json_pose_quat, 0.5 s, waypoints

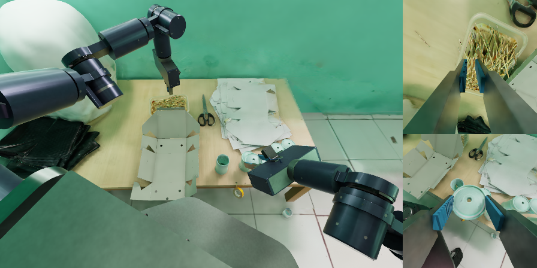R 460 17 172, 33 54 -77, 86 -52 0, 46. L 649 455 118, 0 0 -100, -57 -82 0, 13. Base. Head 28 55. Camera 145 37 700, 51 26 -82, 46 -89 0
{"right": {"position": [0.460, 0.017, 0.172], "rotation": [0.166, -0.821, -0.462, -0.293], "gripper": 0.046}, "left": {"position": [0.649, 0.455, 0.118], "rotation": [0.000, -0.954, 0.298, 0.002], "gripper": 0.013}, "base": [0.000, 0.000, 0.000], "head": [0.489, 0.959]}

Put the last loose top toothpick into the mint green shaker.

{"right": {"rotation": [0.167, -0.821, -0.462, -0.293], "gripper": 0.003}, "left": {"position": [0.652, 0.453, 0.096], "rotation": [0.002, -0.954, 0.298, 0.000]}, "head": [0.486, 0.958]}
